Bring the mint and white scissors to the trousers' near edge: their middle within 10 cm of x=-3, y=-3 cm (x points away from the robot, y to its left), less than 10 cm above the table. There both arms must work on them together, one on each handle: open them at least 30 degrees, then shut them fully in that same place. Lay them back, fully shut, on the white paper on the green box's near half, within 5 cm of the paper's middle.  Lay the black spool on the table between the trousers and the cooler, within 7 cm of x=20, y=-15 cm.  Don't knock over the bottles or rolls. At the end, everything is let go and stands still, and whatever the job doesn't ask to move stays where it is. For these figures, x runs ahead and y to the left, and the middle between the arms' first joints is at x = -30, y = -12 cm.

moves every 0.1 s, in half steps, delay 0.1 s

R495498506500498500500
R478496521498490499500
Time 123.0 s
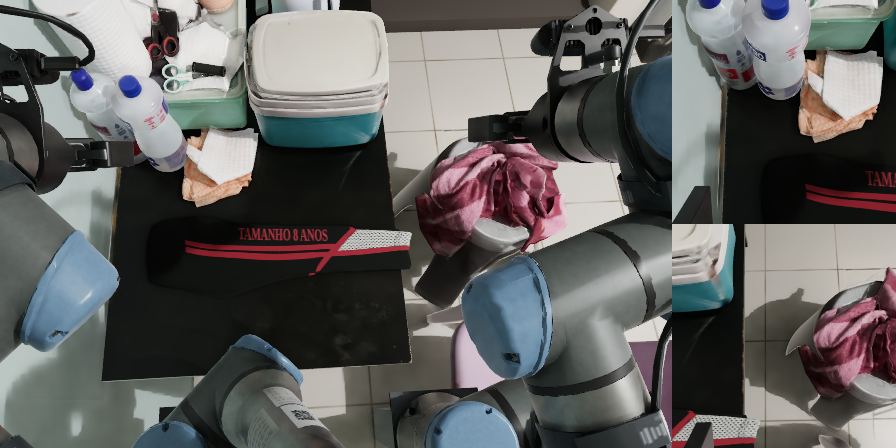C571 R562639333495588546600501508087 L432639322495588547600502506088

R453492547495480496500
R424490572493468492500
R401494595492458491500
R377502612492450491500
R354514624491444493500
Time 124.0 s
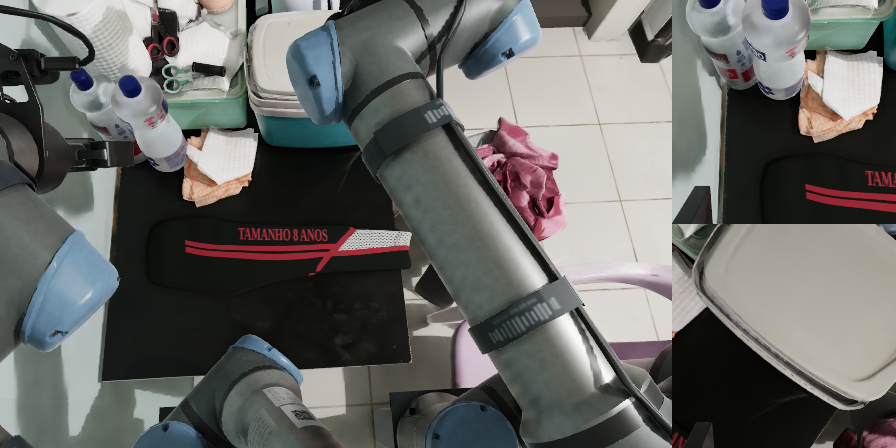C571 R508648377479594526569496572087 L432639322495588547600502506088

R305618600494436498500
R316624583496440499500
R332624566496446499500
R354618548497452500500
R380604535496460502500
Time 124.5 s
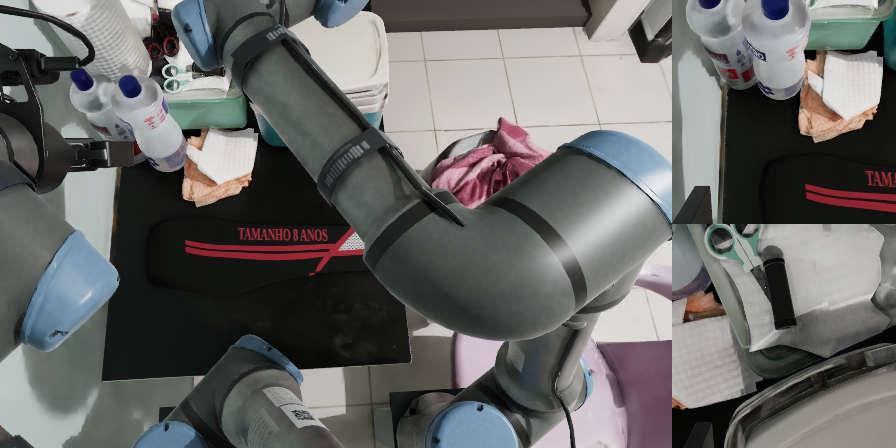C571 R467675397472595510528499596087 L432639322495588547600502506088

R410582523498470503500
R446550513499482502500
R476520504502492501500
R493504502
hold
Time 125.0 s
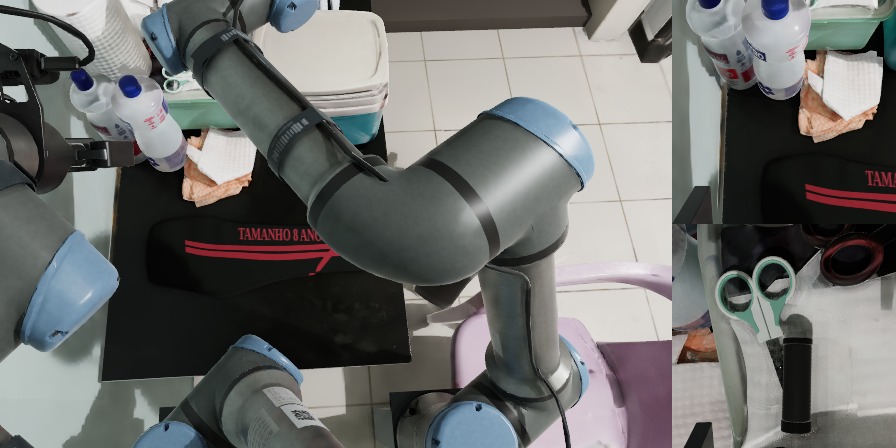C571 R452689401469595503511500599087 L432639322495588547600502506088

hold
hold
R494508501500502500460
R490518500500504500460
R488526498500504500460
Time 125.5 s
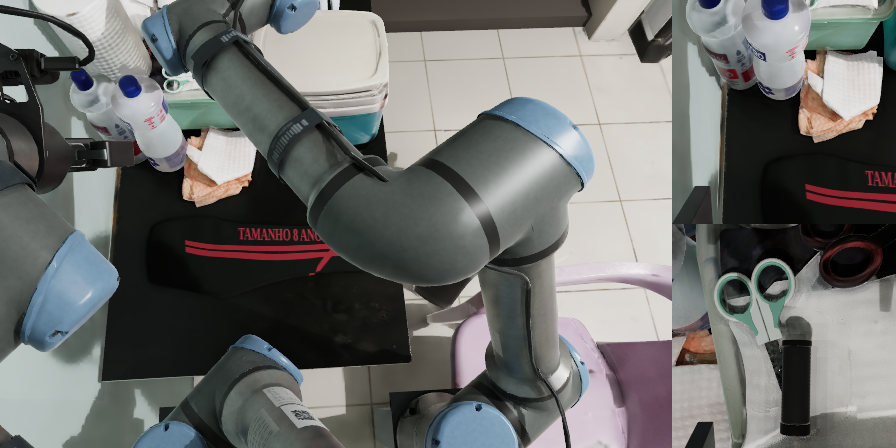C571 R451690401469595504511500599078 L432639322495588547600502506088

R490530497498504499467
R490530497498504499482
R488530498498504499491
R488530498
R488530498500502500500
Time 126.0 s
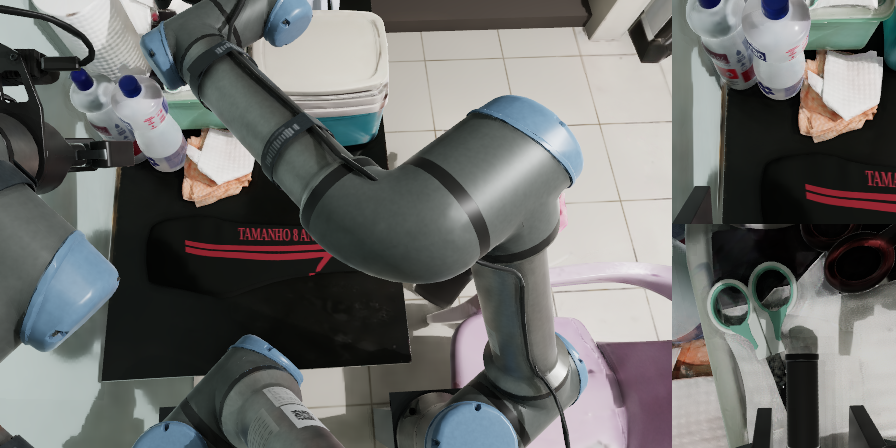C571 R449696401470595504514500599037 L432639322495588547600502506088

R490530497500504500500
R488530498
R493528499
R494526501
R497520500
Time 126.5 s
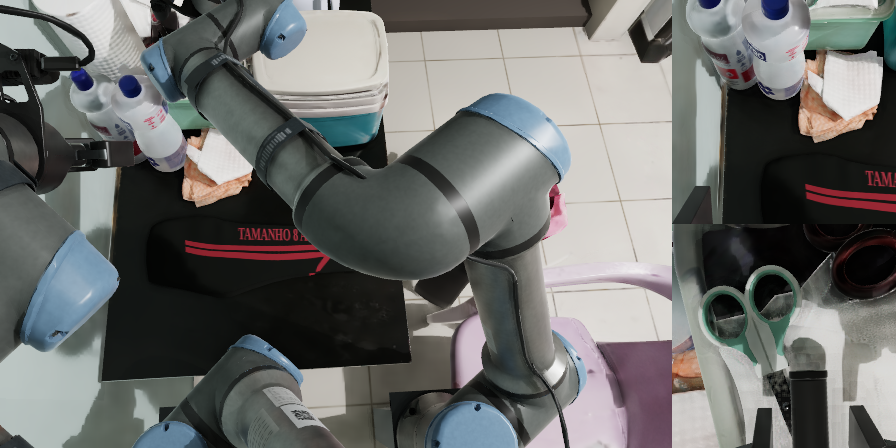C571 R447702400470595505516500599037 L432639322495588547600502506088

R497516500
R498510499500500500463
R498508499500500500463
R498506499500500500464
R498504499500500500480
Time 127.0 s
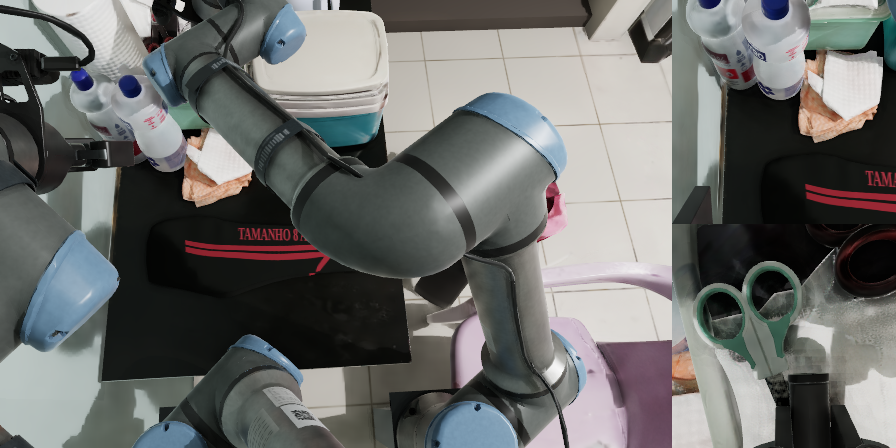C571 R446704401469595505516500599019 L432639322495588547600502506088

R500504500500502500481
R500504500498502499481
R500490500500500500481
R498478499
R498466499
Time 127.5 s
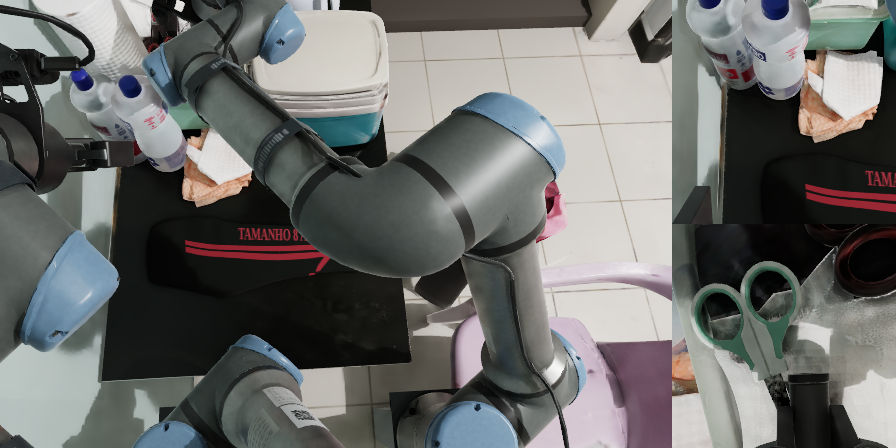C571 R446704400470595505517500599019 L432639322495588547600502506088

R500462500
R500462500
R500462500
R499472502
R499484502
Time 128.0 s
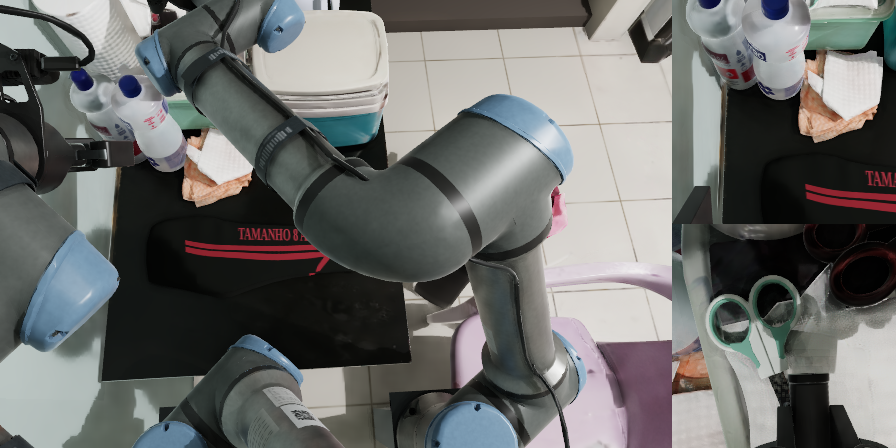C571 R446697400470595505516500599019 L432639322495588547600502506088

R499494502
hold
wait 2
R502498494
R505498478502506501490
R509500456503510500490
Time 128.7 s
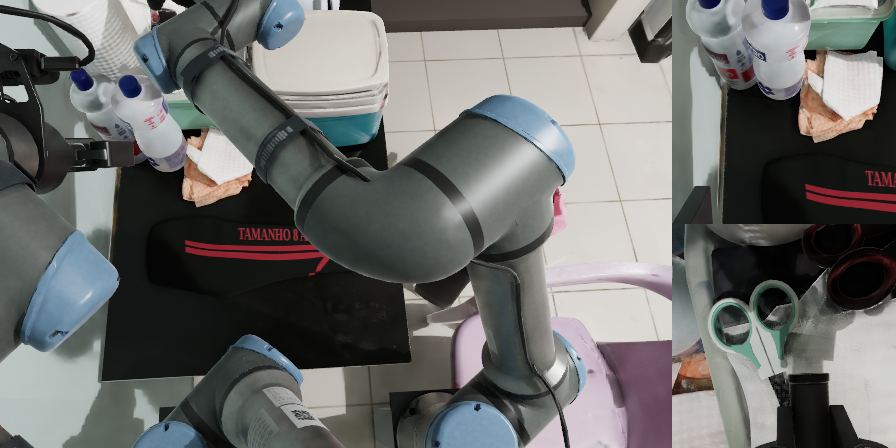C571 R446696400469595505517500599019 L432639322495588547600502506088

R517504434504516501490
R526506416506518502490
R537510399508520506490
R545512390508522506490
R554520384507522508490
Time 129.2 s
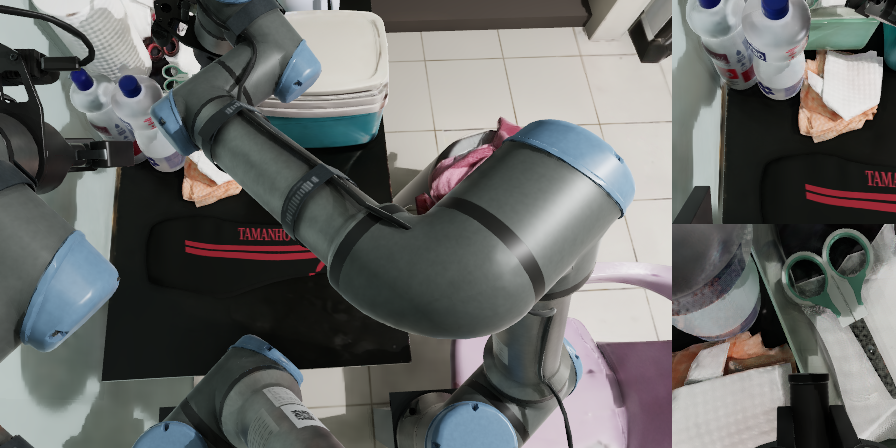C571 R452697382468594514529496595019 L432639322495588547600502506088

R559520388507522508490
R561524395507520508490
R556520411505518507490
R548520431502514507490
R532512457502508504490
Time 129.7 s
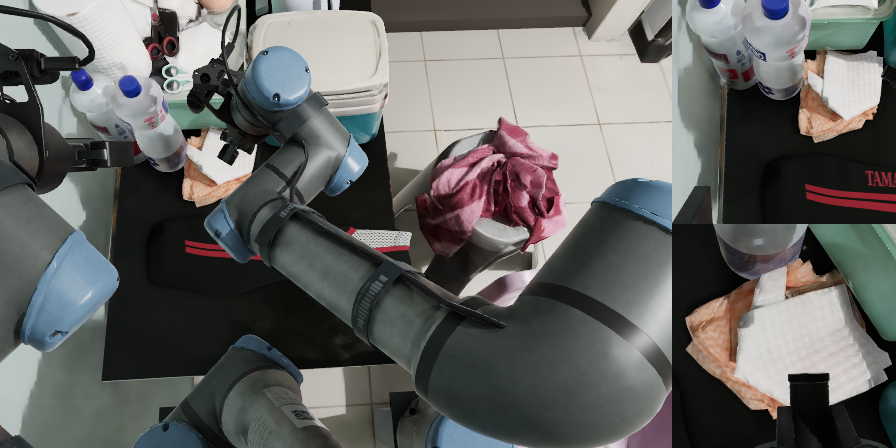C571 R464701359466591523545494589019 L432639322495588547600502506087

R515508481
R504502495
hold
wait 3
R539548508496512499490
R632642518485538493490
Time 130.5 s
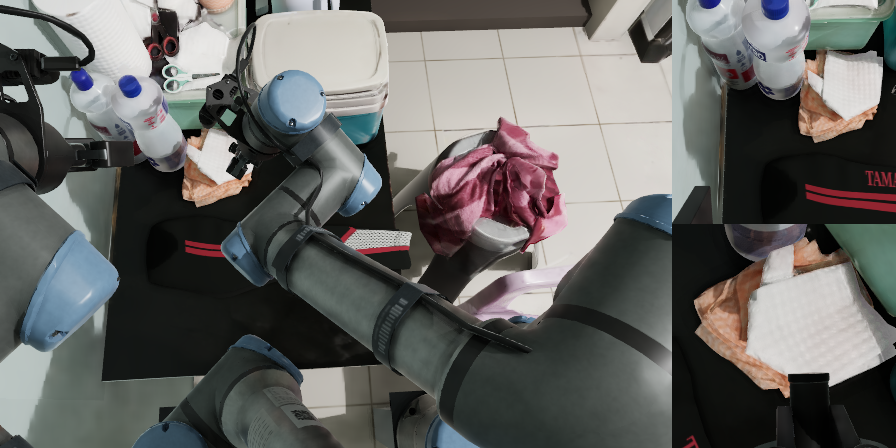C571 R468703355465591525547494588019 L432639322495588547600502506087

R718718513477560487490
R664658503483544489490
R612602487489528494490
R541536494496510499490
R533528493496508499490
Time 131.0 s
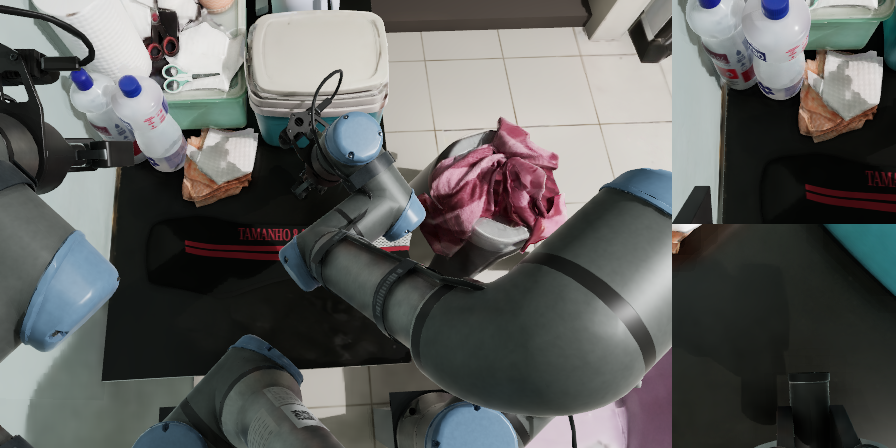C571 R499734356478595523571499571019 L432639322495588547600502506087

hold
hold
hold
R500506500 L501500508500500500460
R500512500 L501500518500500500460
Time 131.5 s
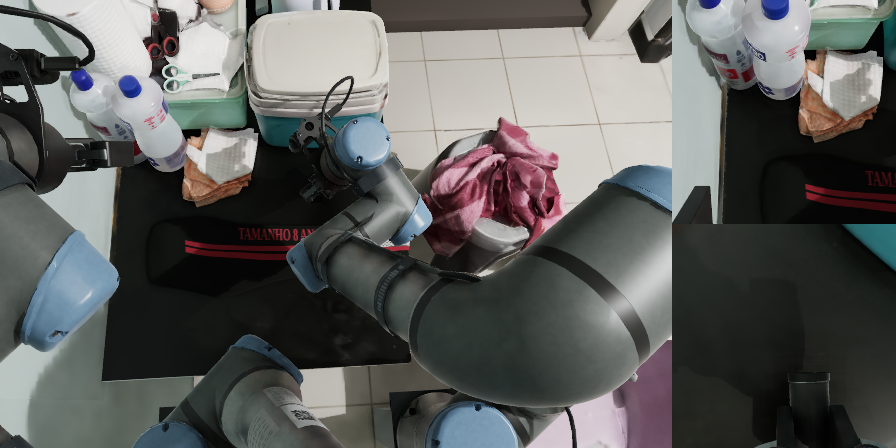C571 R501736356479595522572500569019 L432639322495588547600502506086

R502518501 L500500526500500500460
R502518501 L500498526500500500460
R500520500 L500498526500500500460
R501520498 L500498526500500500472
R501518498 L500500526500500500486
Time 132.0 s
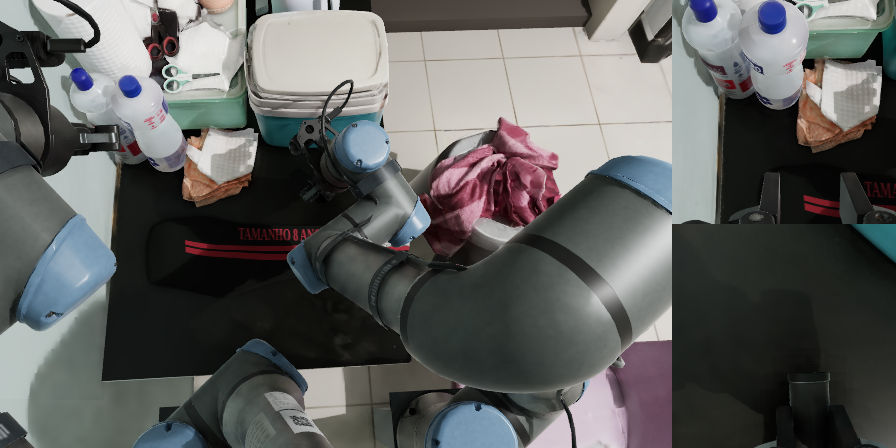C571 R501739356479595522572500569019 L433639327495588547600502506022

R501516498 L500500526
R500510500500500500519 L500500526
R501508498500500500519 L500498526
R500504500500500500519 L501490521
R501504498500500500511 L501484518
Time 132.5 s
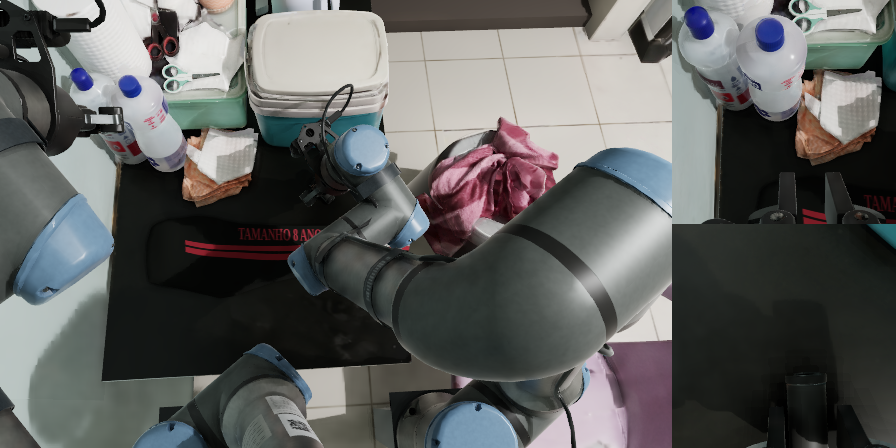C571 R501741356479595522572500569031 L433639333496588547600502506015

L500482513
R500488500 L502482514
R500478500 L500478516
R500466500 L499474520
R499466502 L499474520
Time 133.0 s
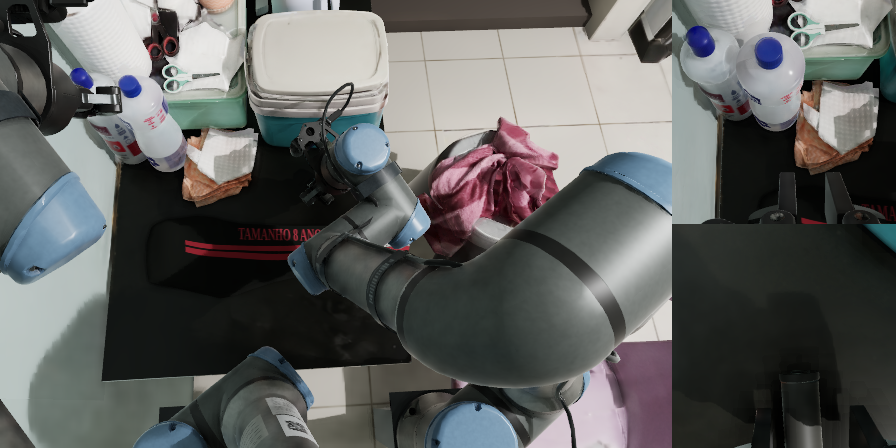C571 R501739356479595522572500569037 L433635336495588547600502506015

R499466502 L502474520
R499468502 L502474520
R500478500 L500484513
R499488502 L501494506
L500500500
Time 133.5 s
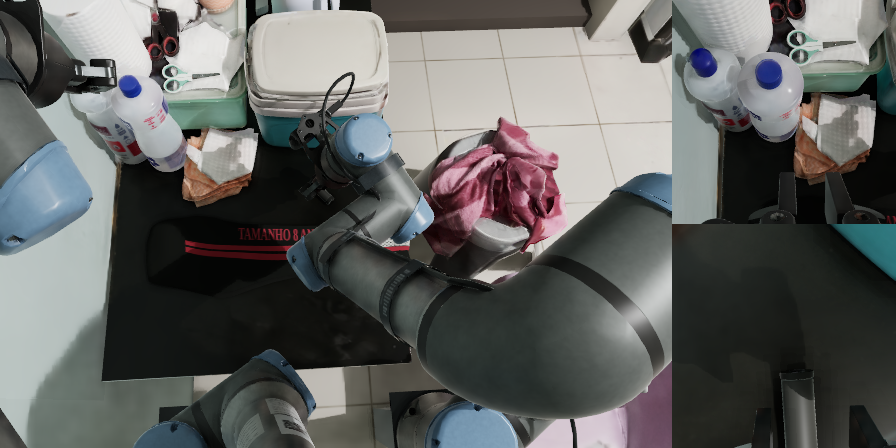C571 R501733356479595522572500569037 L434630340495588547600502506015

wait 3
R499502494499502502500
R498506473493504509500
R498508445481508521500
R498508416471510530500
R496502397464514538500
R492492381461516543500
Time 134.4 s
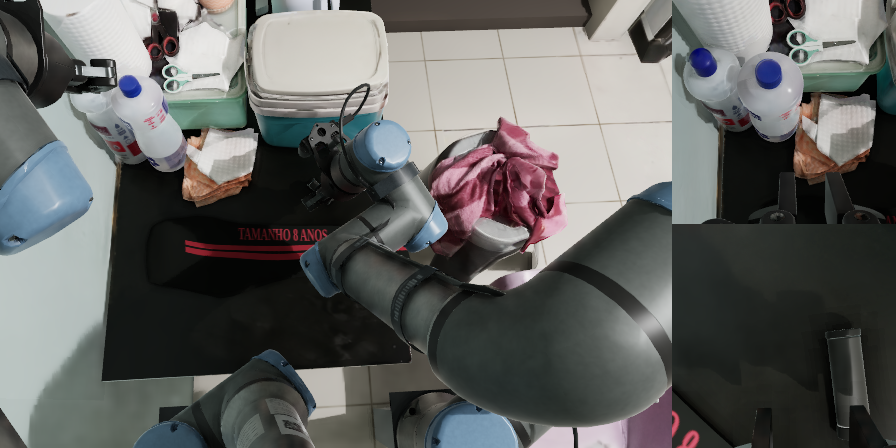C571 R500734345466594511574519564037 L434630340495588547600502506015

R492478373457518545500
R492464373454516545500
R494454380455514543500
R495446391459512542500
R498448406466512537500
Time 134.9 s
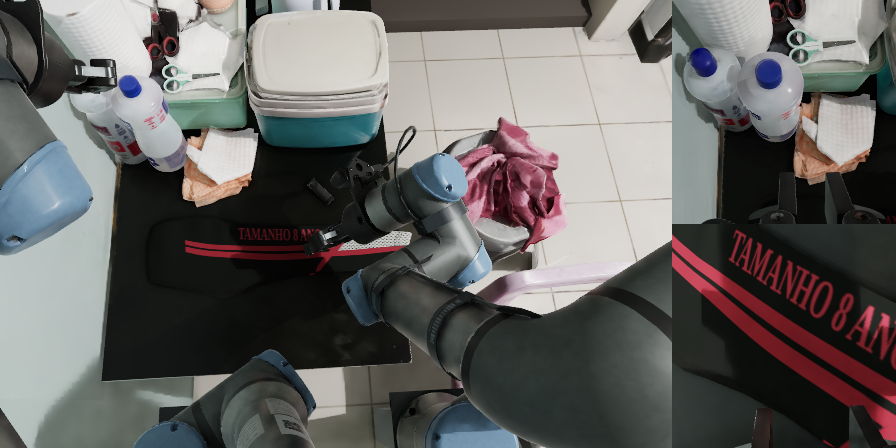C571 R498727317436576487566563541037 L434630340495588547600502506015

R499456430473508527500
R501472457482506516500
R502486481492502507500
R502498494
hold
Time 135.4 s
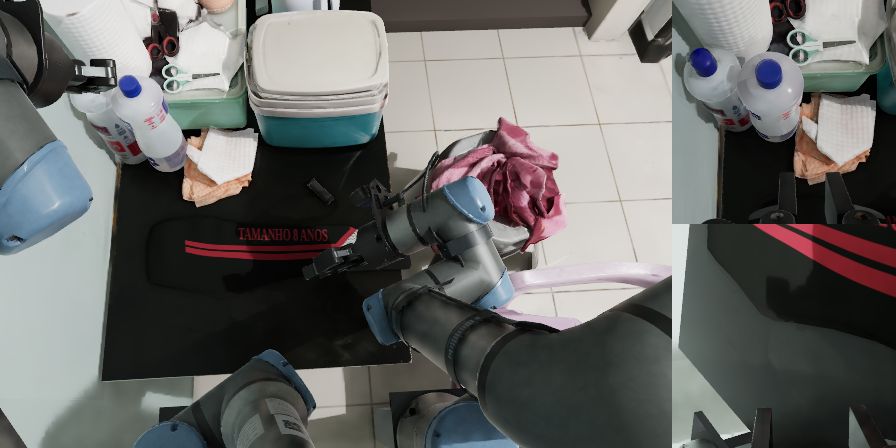C571 R498720305424561480556578526037 L434630340495588547600502506015

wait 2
L497506507498504503500
L490524525489518514500
L485548554479540527500
L483574582469558539500
L492594603461572546500
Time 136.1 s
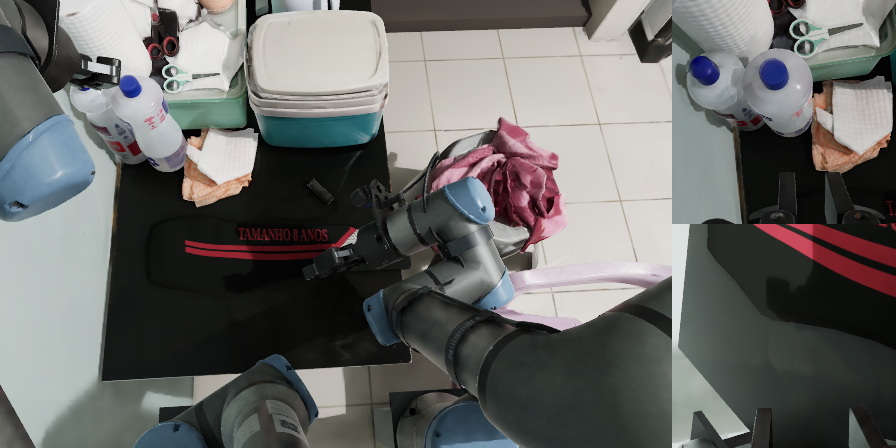C571 R498720305424562480556578526037 L431635346492591540599513490015

L504606613457578550500
L519608617457580547500
L529602608461572543500
L533584587470560535500
L526556557480540522500
